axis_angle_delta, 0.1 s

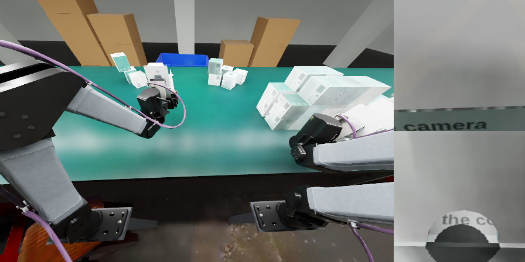R 218 -539 141, 21 -97 -12, -98 -21 1, 81. L 480 130 175, 100 2 -1, 2 -100 1, 81. Camera -12 -5 466, 64 -4 -76, -4 -100 2

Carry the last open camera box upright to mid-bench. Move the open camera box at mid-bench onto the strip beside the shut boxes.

right position: 0.0 -3.2 -1.0; rotation: 0.03 -0.07 -1.00 2.5; gripper: 7.6
left position: 0.7 -3.8 -4.1; rotation: 0.25 0.97 0.00 5.1; gripper: 7.6
